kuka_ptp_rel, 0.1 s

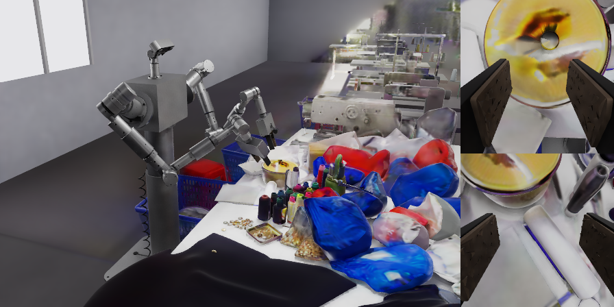R joints 139 -116 -93 -82 22 85 -21, 460 92 184, 30 54 -79, 88 -47 1, 60. L joints 56 115 -83 -111 6 119 -28, 457 293 194, 35 -1 -94, 1 -100 1, 40. Camera 933 -1678 887, -32 88 -34, 94 34 0

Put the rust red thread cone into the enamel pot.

R: GRIP(58.0)
L: PTP_REL {A1 0.03, A2 0.02, A3 0.01, A4 -0.29, A5 0.13, A6 0.26, A7 0.03}
L: GRIP(40.5)
